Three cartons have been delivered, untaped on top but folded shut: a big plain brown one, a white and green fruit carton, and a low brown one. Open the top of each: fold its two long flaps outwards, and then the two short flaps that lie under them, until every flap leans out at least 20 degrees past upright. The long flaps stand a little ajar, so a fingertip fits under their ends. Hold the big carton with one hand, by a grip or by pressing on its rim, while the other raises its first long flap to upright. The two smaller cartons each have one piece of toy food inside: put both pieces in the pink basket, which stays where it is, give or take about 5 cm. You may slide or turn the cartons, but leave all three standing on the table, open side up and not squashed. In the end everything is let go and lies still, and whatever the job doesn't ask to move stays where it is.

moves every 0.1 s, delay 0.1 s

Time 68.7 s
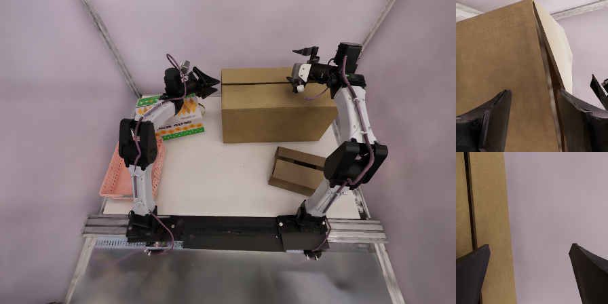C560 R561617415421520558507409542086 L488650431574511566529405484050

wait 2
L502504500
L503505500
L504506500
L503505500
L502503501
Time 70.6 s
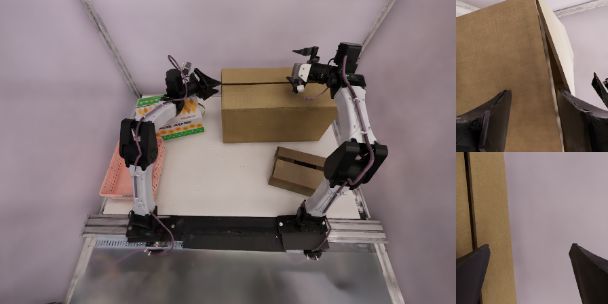C560 R561617415421520558507409542086 L489651430575511565528405484050

L500503501
L500503501
L500503501
L500503501
L500503501
L500503501
L500503501
L500502501
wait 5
L505499499
L510499499
L514499498500499501500
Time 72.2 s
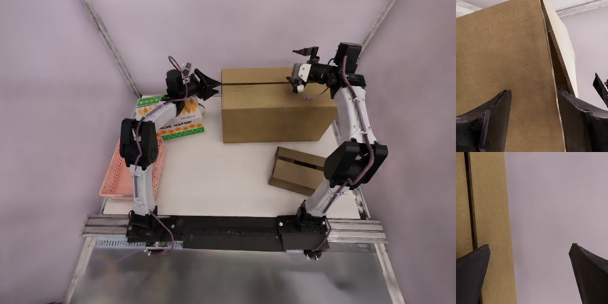C560 R561617415421520558507409542086 L489652430575512566529405485050

L516500498
L513499499
L508499501
L504498502
L504496501
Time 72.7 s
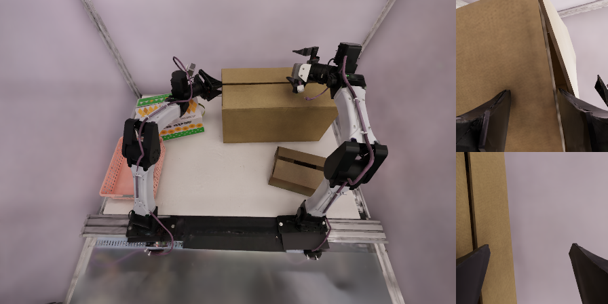C560 R561617415421520558507409542086 L494652430574512567529406485050

L503489502500499501500
L503483503499500502500
L502478506
L502476507499501502500
L502482506
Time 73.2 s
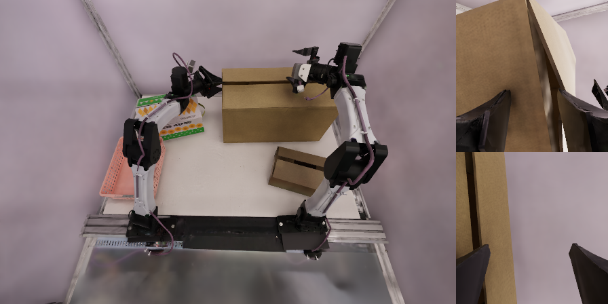C560 R561617415421520558507409542086 L494648431573513567530406486050

L501488504
L500494501
L500497499
L501497498
L501497498
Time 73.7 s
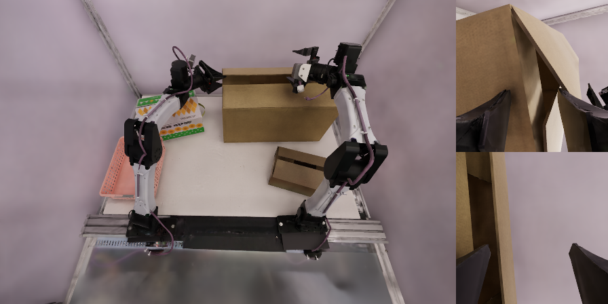C560 R561617415421520558507409542086 L494645433572515567531406487050

L501496499
L500496499
L501496499
L501498498
L501498498
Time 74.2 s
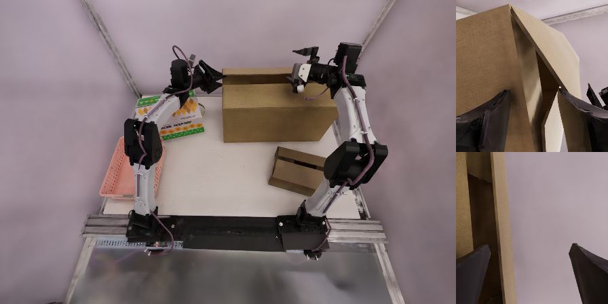C560 R561617415421520558507409542086 L494644433572515567532406487050

L501498499
L500498499
L501498499
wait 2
R501502502 L500506499
R501505505501500499500 L500513498
R501507508 L500519497
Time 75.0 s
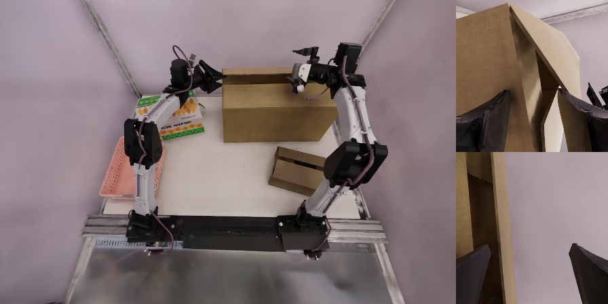C560 R561617415421520558507409542086 L495644433573516567532406487050

R500509511502500499500 L500524495
R501511513 L500526495
R502514515 L500522496
R502517516 L500525497498499501500
R502517516 L500529497496499502500
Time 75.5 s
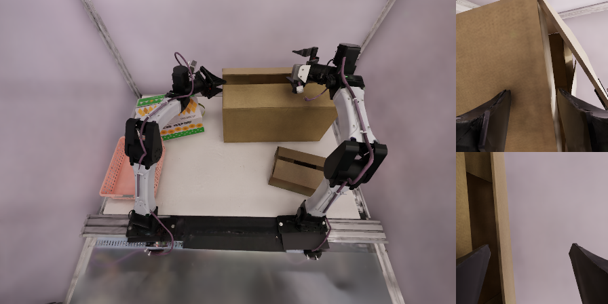C560 R561618416421520558507409540086 L495652432573517566532406488050

R502516514 L499531498494499503500
R501515513 L499535498493498504500
R501514512 L498540497491498504500
R501514512 L498544497490498505500
R501514511 L498547496489498505500
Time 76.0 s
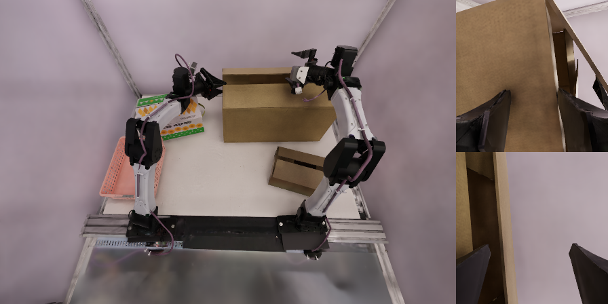C560 R561621418421519558507409540086 L495653432573517566532406488051

R501514511 L498550496488498505500
R501513510499501499500 L498552496487498505500
R501513511 L499552496487498503500
R501515511 L499552496487498501500
R501517512498501499500 L500552496487498499500
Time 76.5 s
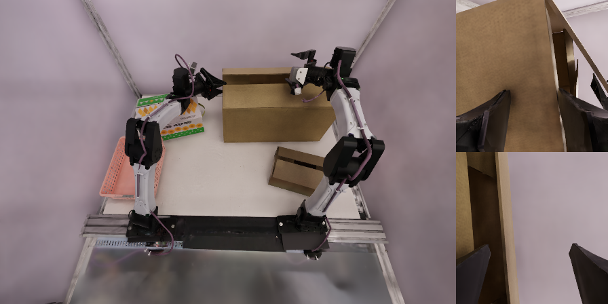C560 R561622419421520558507409540086 L495653432573516566532406487051

R501516512 L500552496486498499500
R501514511 L500552496485498500500
R501512510 L500552496485499502500
R500509508 L500552496485499502500
R500508508 L500552496485499503500
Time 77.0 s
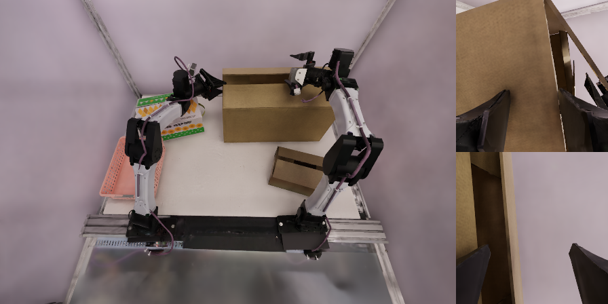C560 R561624420421520558507409542086 L495653432574512567529405486051

R501507507 L500552496485499503500
R501505506 L500551496485499503500
R502500503 L500551496484499503500
R501496501 L499551496484499503500
R500495500 L500551496484499503500
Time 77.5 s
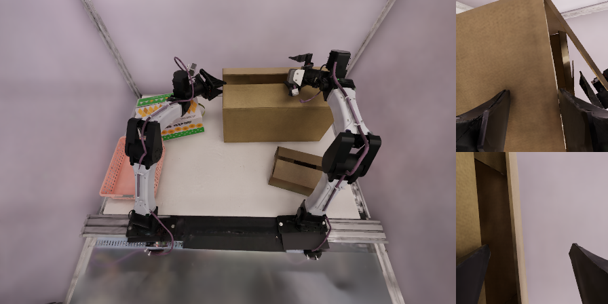C560 R561628422422522558507410543086 L495653432574512567528405486051

R500495500 L500551496485499504500
R500496499 L499551496484499504500
R500496499 L499551496485499504500
R500496499 L499551496485499504500
R500496499 L500551496485499504500
R500496499 L499551496485499504500
R500496499 L499551496485499504500
R500497499 L499551496485499504500
R500497499 L499551496485499504500
R500497499 L499551496485499504500
R500497499 L499551496485499504500
R500497499 L499551496485499504500
R500497499 L499551496484499504500
R500497499 L499551496484499504500
R500497499 L500551496485499504500
L499551496485499504500
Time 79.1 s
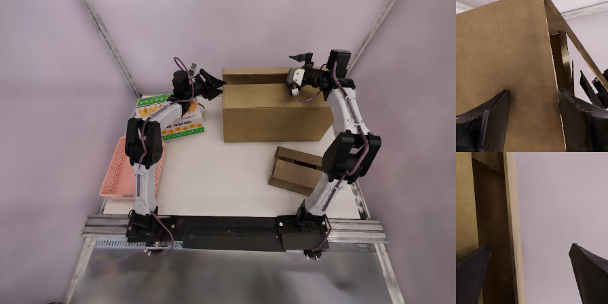C560 R561627423422521558507409542086 L495653432574511567528405486051

L500551496484499504500
L499551496484499504500
L499551496484499504500
R503503506500506498500 L499551496485499504500
R507506512500512495500 L500551496485499504500
R513509518499519492500 L499551496484499504500
R516511521499524490500 L499551496484499504500
R521511522499527489500 L499551496485499504500
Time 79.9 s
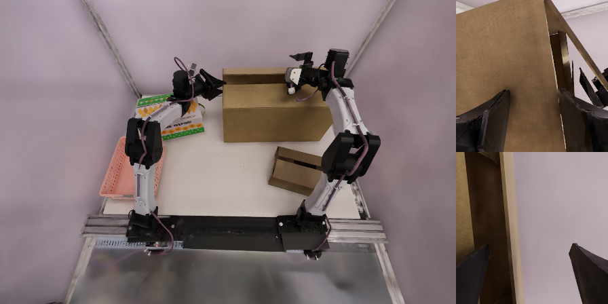C560 R562628425428525565506409541086 L495653432574511567528405486051

R526511521499530488500 L499551496485499504500
R531509518500531488500 L500551496484499504500
R533508516500531488500 L499551496484499504500
R527490515506528492500 L499551496485499504500
R521473515512525495500 L499551496485499504500
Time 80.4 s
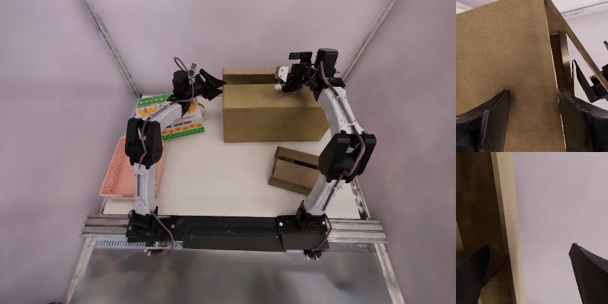C560 R568631431454534582504409541086 L495653432574511567528405486051

R516466517516522501500 L499551496485499504500
R514463519518520506500 L499551496484499504500
R514461530518519512500 L499551496484499504500
R515462541516518516500 L500551496485499504500
R514470551515517518500 L500551496485499504500
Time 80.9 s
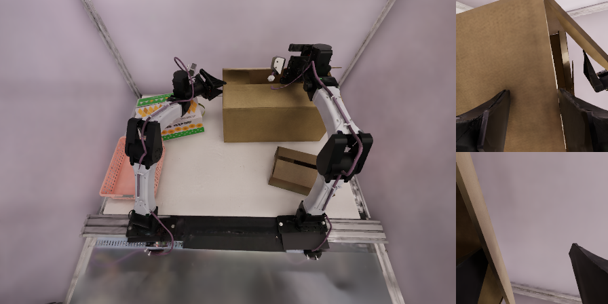C560 R571622437472522593511404526086 L495653432574511567528405486051

R513482554514516520500 L499551496485499504500
R512500551512514520500 L499551496485499504500
R511509549512512520500 L499551496484499504500
R509515544509510518500 L500551496484499504500
R508516538506509515500 L499551496485499504500
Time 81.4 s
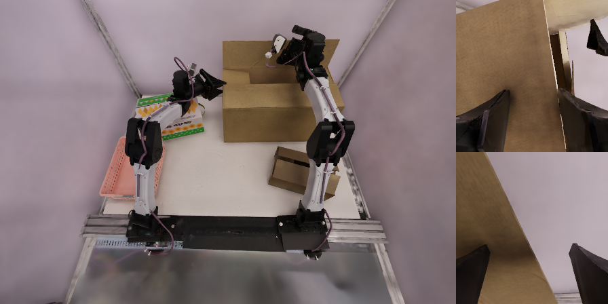C560 R573616455483503599531405509086 L495653432574511567528405486051

R506513528504508512500 L500551496485499504500
R505512521503507510500 L499551496485499504500
R504514515502506509500 L499551496484499504500
R504517513501505508500 L499551496484499504500
R504519513500504507500 L500551496485499504500
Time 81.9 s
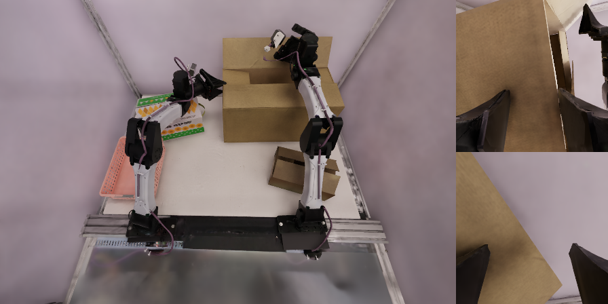C560 R575620464489498599541409503086 L495653432574511567528405486051

R503517511501504505500 L500551496485499504500
R503516509501503505500 L499551496484499504500
R503516507501503505500 L499551496485499504500
R503518507501503505500 L500551496484499504500
R503523507500503505500 L500551496484499504500
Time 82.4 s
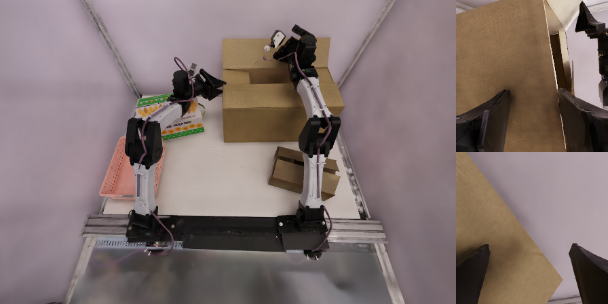C560 R575621466490497599545411502086 L495653432574511567528405486051

R503525507499503504500 L499551496485499504500
R503525506498503503500 L500551496485499504500
R504520505499503503500 L500551496485499504500
R503518505499503503500 L500551496484499504500
R503518505499503503500 L499551496485499504500
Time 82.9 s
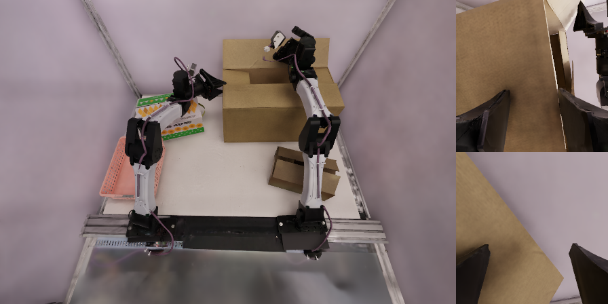C560 R575623466490496599546411501086 L495653432574511567528405486051

R503518505499503502500 L499551496484499504500
R503517504499502502500 L500551496485499504500
R502514504 L499551496484499504500
R500510503 L499551496485499504500
R500505502 L499551496485499504500
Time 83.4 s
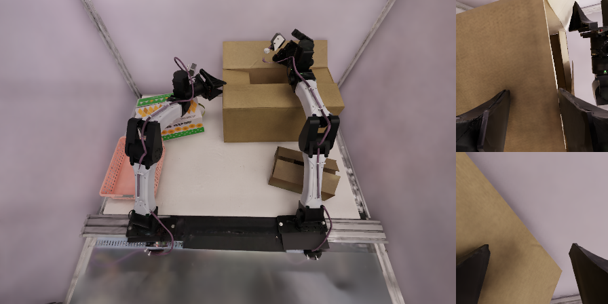C560 R576627467493496600548412500086 L495653432574511567528405486051

R500502501 L500551496485499504500
L500551496485499504500
L499551496485499504500
R506494489496504505500 L500542496487499503500
R513487477492508511500 L500533497490499502500
R519482465489512516500 L500525498493500502500
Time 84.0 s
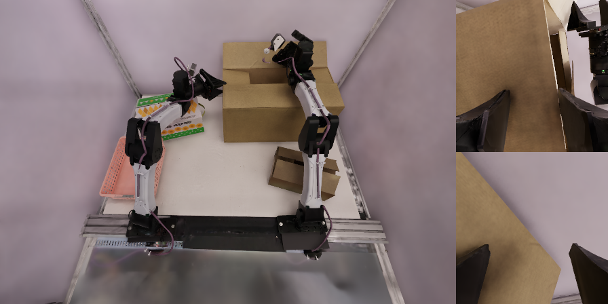C560 R576628467494497600550413501086 L495653432574511567528405486051

R522470453488514519500 L500517499495500501500
R518462456493511515500 L500517499495500501500
R519459453495511516500 L500509499498500501500
R520467452493512516500 L500501500500500500500
R518481459492510514500 L500500500
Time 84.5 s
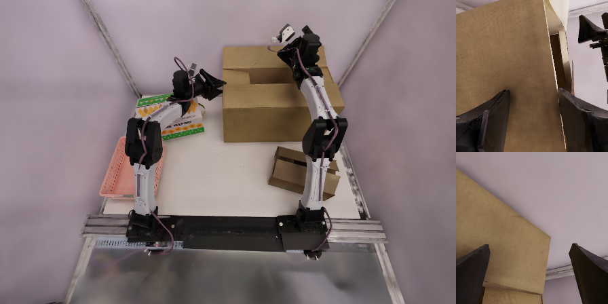C560 R581623456507508599565424502086 L495653432574511567528405486051

R518484455491511515500
R520484450491512515500
R520484452492511514500
R522482448492512514500
R525482445493513515500
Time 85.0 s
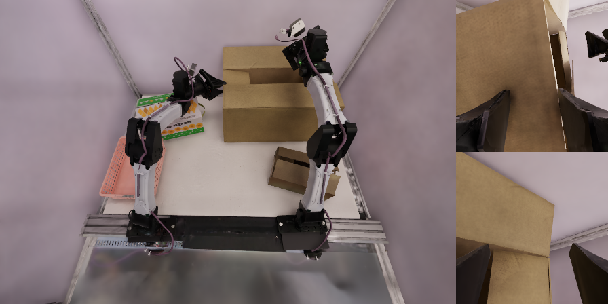C560 R585621445516520597577436501086 L495653432574511567528405486051

R525488449492513514500
R528492445492514514500
R528494443491514515500
R525496446492513513500
R525496444492514514500
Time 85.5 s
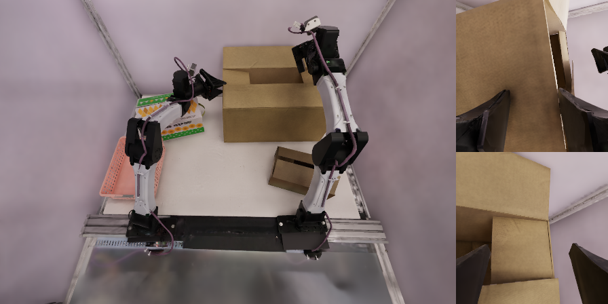C560 R590619431524532592586449495086 L495653432574511567528405486051

R524499442492514514500
R521502446492513513500
R522505444491514514500
R522507443491514514500
R520507447491513513500
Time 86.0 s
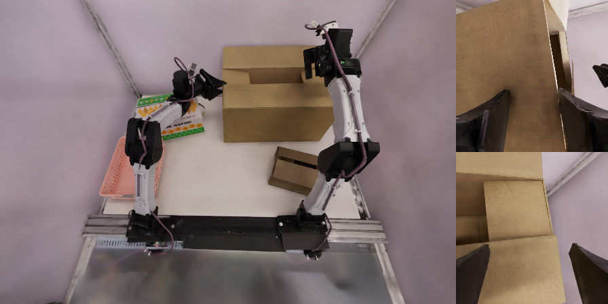C560 R596621416531543585592463486086 L495653432574511567528405486051

R520510444490514513500
R519510443491514514500
R517511447491513513500
R517512445491514513500
R515512445491514514500
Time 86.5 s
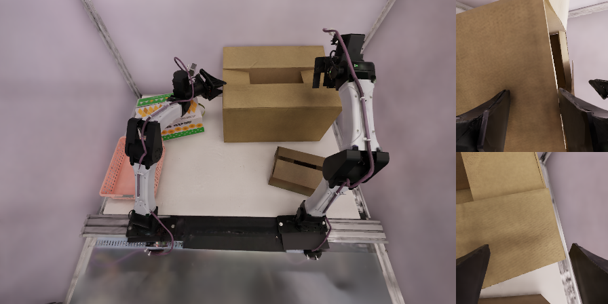C560 R602626402536557574593475474086 L495653432574511567528405486051

R512513449491512513500
R511516448490512514500
R511518447490513515500
R508517452491511513500
R508520452490512514500 L500499494502505500500
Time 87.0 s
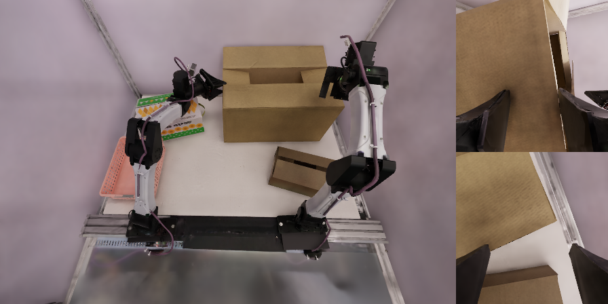C560 R607633389538569562591485461086 L495653432574511567528405486051

R507522453490513515500 L500499488503511501500
R505519459492511513500 L501499487503512501500
R506523458490512514500 L504499481504516501500
R505526458490513514500 L503499478506518502500
R503520463492511512500 L503498480505516502500
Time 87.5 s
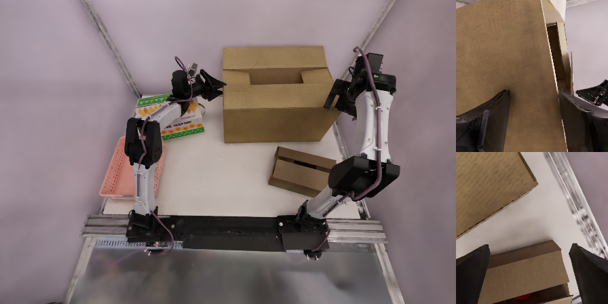C560 R611642378536580549585493448086 L495653429579511561527405482052

R504524462491512513500 L503498478506517502500
R503524462491513514500 L503498477506518501500
R502519466492511513500 L503498480505516501500
R502523464491513514500 L505486479505513503500
R501525464490513514500 L507474479505510505500
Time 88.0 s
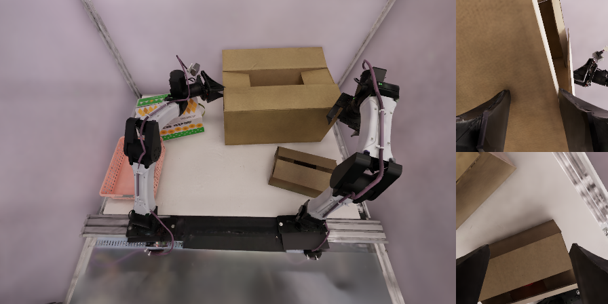C560 R615653369531588535577499436086 L496653424587509549524406474052

R499523468491511513500 L507473481504508505500
R500526466489512514500 L504466479501507507500
R500529467489514515500 L504457475500506508500
R499526471489511513500 L503457476500505506500
R499530470488512515500 L502450473502505505500
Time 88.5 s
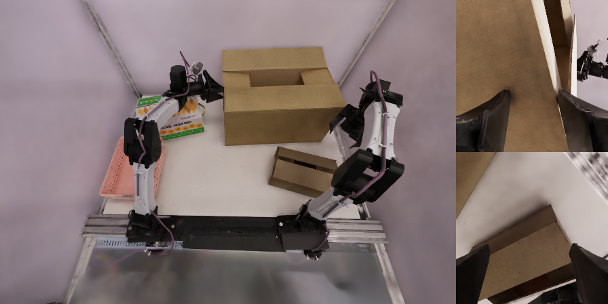C560 R617663362524594523566502425086 L497652421589518542530407477051

R498528473489511514500 L502447472504505504500
R497527472489511514500 L501444473505505504500
R496519476491509512500 L500445476507504502500
R495515480492507510500 L499450478508503501500
R495512481493506510500 L498457481508502500500
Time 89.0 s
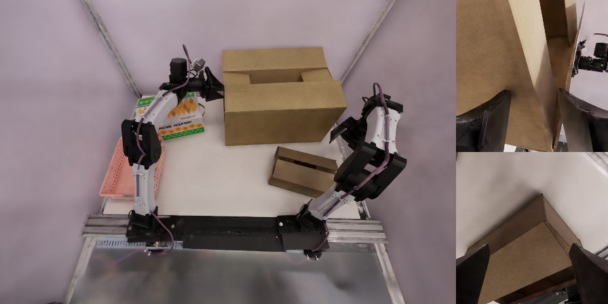C560 R619673356515598512555501417086 L497647417589526537535408481051

R495513480493506510500 L498460484508502500500
R496512480493506509500 L498461486508501500500
R495511481493505509500 L498460486508501499500
R494508483494504508500 L498459487509501499500
R494508484494504508500 L497458488509501499500
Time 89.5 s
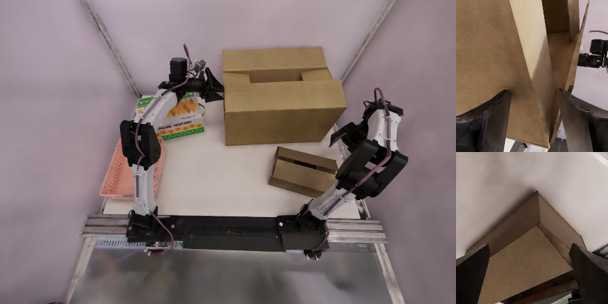C560 R620677354511599507550501413086 L497648415589529536537409483051

R495508483494505508500 L497457488509501499500
R495506484495504507500 L497457489510500499500
R494503486495503506500 L498458490510500498500
R494501487496502506500 L498459490510500498500
R494500488496501505500 L498461491510500498500
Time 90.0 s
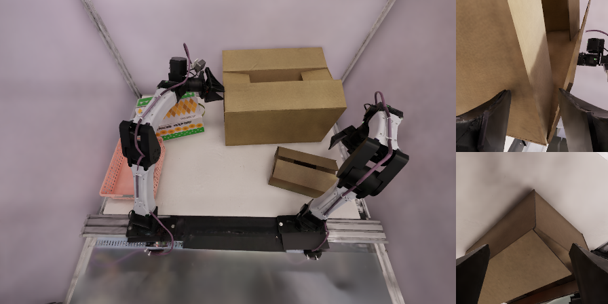C560 R620680352508600504547500411086 L497646414589530535537409483051

R494499489496501505500 L499468493508500499500
R494499488496501505500 L499481497505500499500
R494499489497501505500 L500495501
R495498490497501504500 L501507503
R495498493498500503500 L501510503
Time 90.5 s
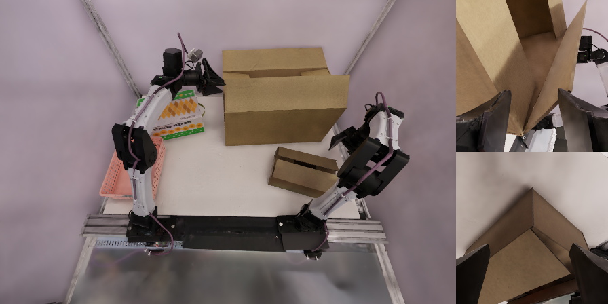C560 R620680351506600503545500411086 L496634411589525538536410475051

R496499496 L501510503
R498499499 L501510503
L501510503
L501509503
L501509503
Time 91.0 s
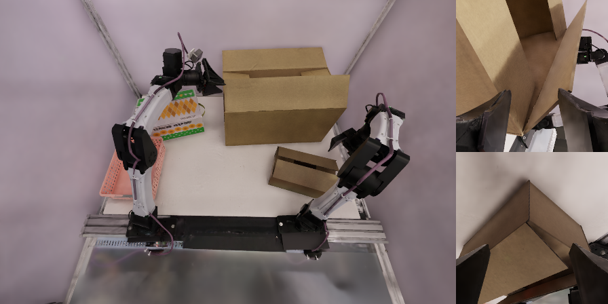C560 R619680350503600501545500411086 L497634411589525538536410475051

L500509503
L501509503
L500508502
L500507502
L499504501
L499502501
hold
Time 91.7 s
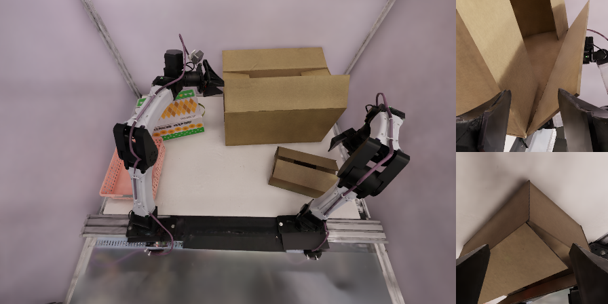C560 R619680350503600501545500411086 L497636411589525537536410475051

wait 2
R499514500
R497529501
R497530502
R497529504
R498527507504500497500
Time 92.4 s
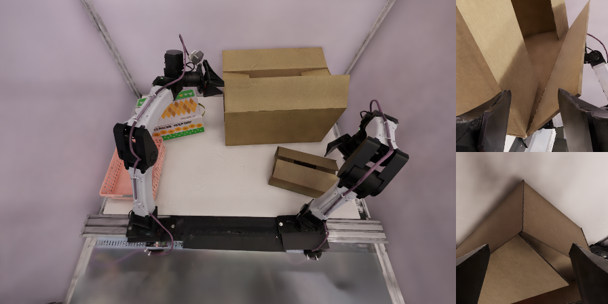C560 R617687347501600498545498411086 L497636411589525537536410476051

R491527501503500498500
R486520500503500497500
R482508501504500498500
R478501501504500499500
R470499499504500502500
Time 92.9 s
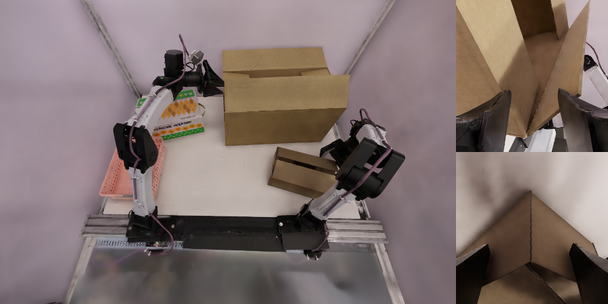C560 R613695347502600501546500411086 L497636411589525537536410476051

R461500498503500504500
R452500498503501507500
R447499499504501508500
R457499500503502508500
R457499500503503507500
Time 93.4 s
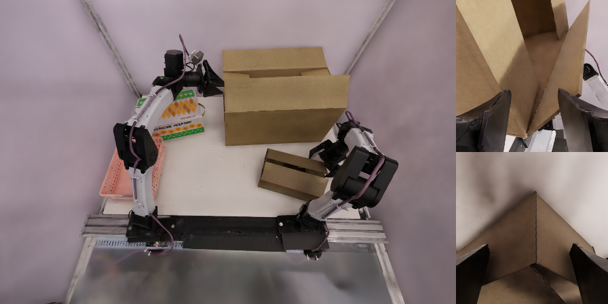C560 R600695346500600505550504414087 L497636411589525537536410476051

R456499499503504507500
R461500498502504506500
R455499499502503506500
R453500498501503506500
R460501498500504505500
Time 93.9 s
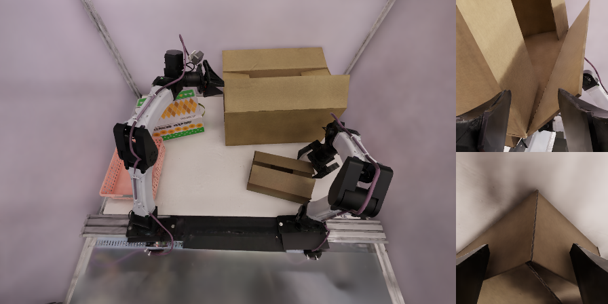C560 R587695345496600508551509414087 L497636411589525537536410476051

R457500498500504505500 L505498496501501500500
R458499499500505504500 L511497492501503500500
R463500499500505503500 L511497491501503500500
R458500499500504503500 L512493490501504500500
R457500499500505503500 L510492489502503499500
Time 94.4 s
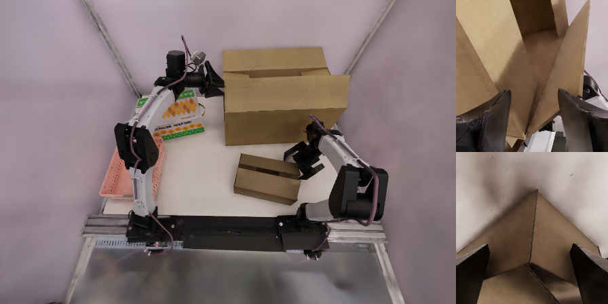C560 R572695343494600507553509416087 L499637410590526536535410476051

R464500500500505502500 L507491491502503499500
R460500499500505502500 L505489479499503503500
R459500498500506502500 L502484467497503506500
R463500499500505502500 L500483465496503507500
R459500499500505502500 L498474457496503509500
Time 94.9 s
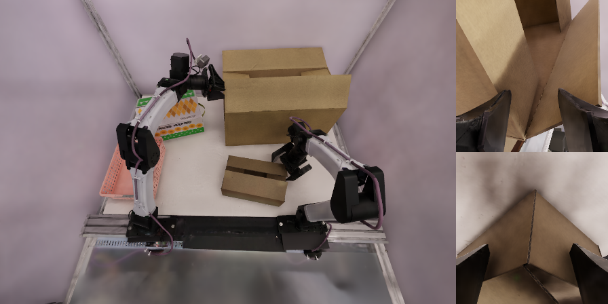C560 R558695342494600507555509417087 L502640407590530532537410479051

R459500500500506501500 L496467451496503511500
R464500502500506501500 L496466455498502509500
R462499503500505501500 L495467449498503511500
R463497507500505501500 L494470443497503512500
R463496508500505501500 L493477441496503514500
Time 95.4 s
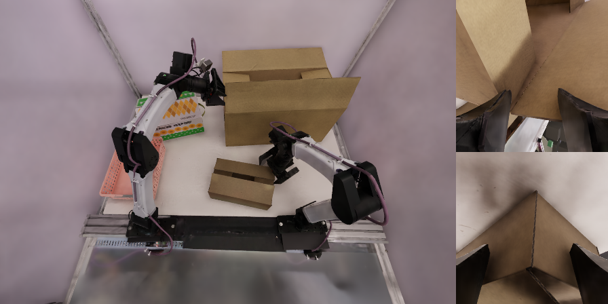C560 R546696339496600505555506417087 L502638395586543527548413487051

R464495508501504501500 L492484440495503514500
R483490513501505502500 L490490445495502515500
R498485518502505502500 L488496452495501516500
R505483521509507504500 L487496457494501517500
R508483521517508504500 L487493460494501517500
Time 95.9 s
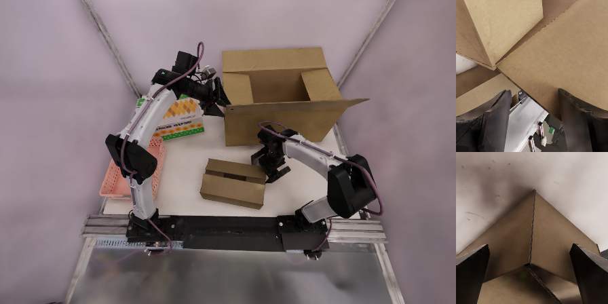C560 R538695340495600505554507416087 L502638380578560520562422493051

R507481517523507506500 L476483469497501512500
R507479516527507506500 L464483479498501508500
R507477514525506507500 L457503480491500507500
R507476512523505507500 L453514478486498507500
R506479510518504505500 L461516475485498506500
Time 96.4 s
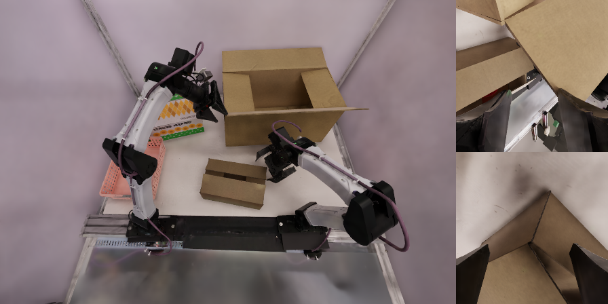C560 R541688341487595528549531419087 L494637373570570516571429497051

R507478505516502506500 L469518466482500505500
R508477501515500508500 L473513462483501504500
R509480498513499508500 L476508463486501503500
R505480494513495510500 L475509463484500502500
R501481491511492511500 L475511463483499502500
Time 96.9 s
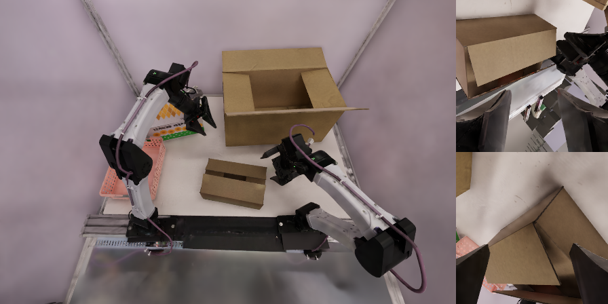C560 R544679339478586546544551426087 L484651366562578501577439515051

R499486491509490510500 L477509465484499502500
R497487490509489511500 L477511464483499502500
R494488488508487511500 L478512464483499502500
R493491487507487511500 L479510465484499502500
R490492486507485511500 L478511464483499502500
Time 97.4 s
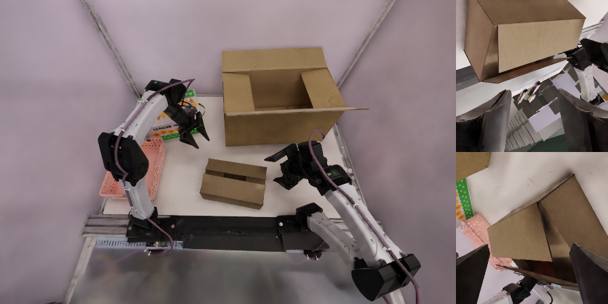C560 R546674335464576553543565437087 L476663358557581485581449530051

R489494486507485511500 L479509466484499502500
R488495486507485511500 L479509466484499502500
R490495491506488509500 L484500472488499501500
R489495494506490508500 L486497475490499501500
R489495497505491507500 L488496477491499501500
